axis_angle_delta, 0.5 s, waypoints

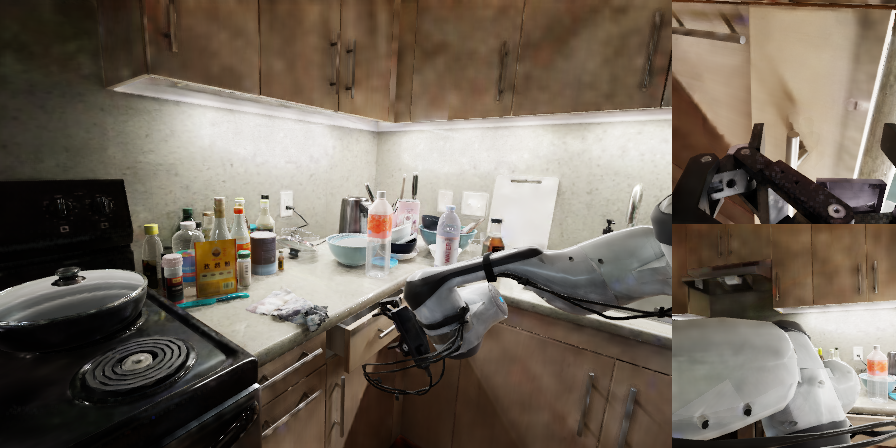R 813 -209 -54, 83 7 -55, 54 14 83, 87. Camera 262 419 396, 76 -63 -18, -63 -77 3

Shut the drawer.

position: 0.8 -1.9 -2.7; rotation: 0.32 0.19 -0.93 3.0; gripper: 8.8
